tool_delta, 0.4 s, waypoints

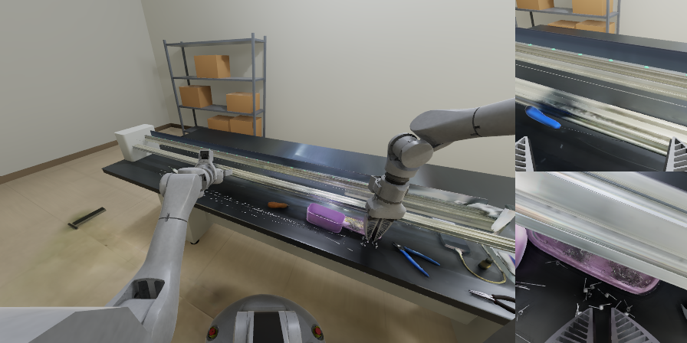R 397 537 463, 0 100 0, 99 0 -10, 12. L -189 434 754, 1 42 91, 100 0 -1, 119. Base. Camera 574, 0 50 87, 100 1 0

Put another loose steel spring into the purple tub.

R498500514500500499501 L500500500 B500500500
